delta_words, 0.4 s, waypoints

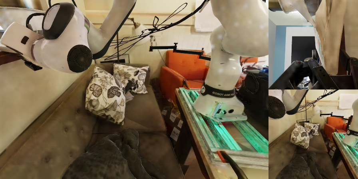R -439 70 429, -89 0 46, 0 100 0, 47. Camera 78, 0 50 87, 100 0 0

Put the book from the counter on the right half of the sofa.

R left 21 down 2 away 8 tipaway 1 cw 1 tipright 1 close 47
